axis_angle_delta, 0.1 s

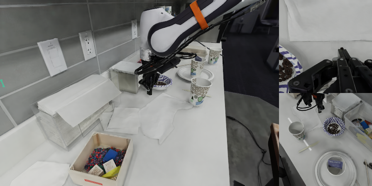R 667 -1 49, 0 -1 -100, 16 99 -1, 4. Camera 402 504 413, 45 -71 -54, -85 -53 -1

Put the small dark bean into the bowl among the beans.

position: 0.0 0.1 0.2; rotation: 0.46 0.05 0.88 0.5; gripper: 0.0
